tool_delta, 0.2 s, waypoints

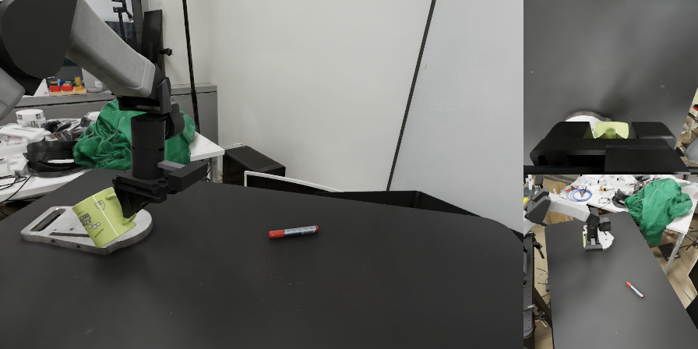R -252 337 526, -9 99 -7, -32 -10 -94, 14. Camera 464, 2 43 90, 100 -4 0

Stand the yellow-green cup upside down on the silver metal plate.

R464468497505464495486
